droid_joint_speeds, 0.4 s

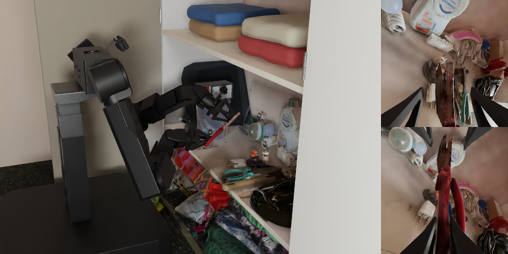R joints -15 21 60 -103 39 -34 60, 421 -87 123, 99 -8 -13, 3 -69 72, 18. L joints 37 -5 -38 95 58 48 -46, 543 -29 185, 66 -54 -52, -9 -75 66, 65. Camera -297 -1645 802, 36 87 -34, 93 -38 0

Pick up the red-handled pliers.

[0.00, 0.00, 0.00, 0.00, 0.00, 0.00, 0.00, 1.00, -0.01, 0.03, 0.00, -0.07, 0.01, -0.05, 0.04, 0.35]
